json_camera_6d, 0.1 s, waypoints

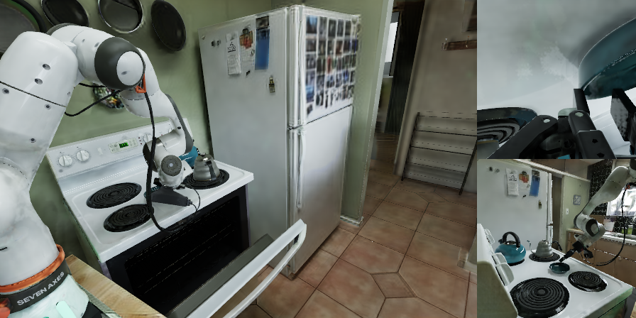R -319 131 1086, -28 32 90, -95 -20 -22, 25. Camera 545, -8 -92 -37
{"arm": {"position": [-0.319, 0.131, 1.086], "rotation": [-0.111, 0.924, -0.365, -0.953, -0.203, -0.225], "gripper": 0.025}}

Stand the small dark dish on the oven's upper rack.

{"arm": {"position": [-0.316, 0.145, 1.101], "rotation": [-0.125, 0.922, -0.368, -0.952, -0.215, -0.216], "gripper": 0.026}}
